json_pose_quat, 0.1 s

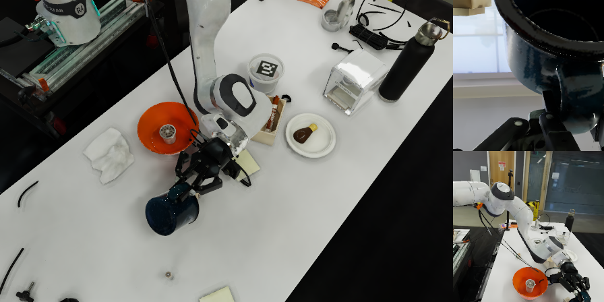R 636 -273 138, -8 -100 3, 100 -8 0, 25. Camera 886 -445 903, -26 38 -89, 82 57 1
{"arm": {"position": [0.636, -0.273, 0.138], "rotation": [0.488, 0.511, 0.473, -0.526], "gripper": 0.025}}

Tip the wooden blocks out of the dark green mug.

{"arm": {"position": [0.634, -0.274, 0.138], "rotation": [0.487, 0.509, 0.474, -0.528], "gripper": 0.000}}
